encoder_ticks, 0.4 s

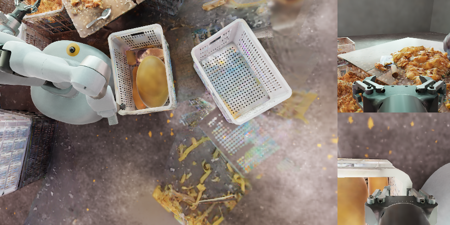R joints -66 -11 -77 114 -123 -14 -14, -93 -431 243, 5 11 -99, -42 91 9, 33. L joints 105 -79 -33 -128 -9 14 4, 416 201 438, 95 -15 -28, -15 -99 0, 102. Camera -41 -905 1438, -1 14 -99, 26 -96 -14
1296,1919,1176,3342,643,1892,1889,33,3239,1148,1678,588,1940,2205,2094,102

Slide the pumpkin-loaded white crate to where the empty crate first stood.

1284,1902,1191,3293,627,1871,1912,31,3239,1148,1678,588,1940,2205,2094,102
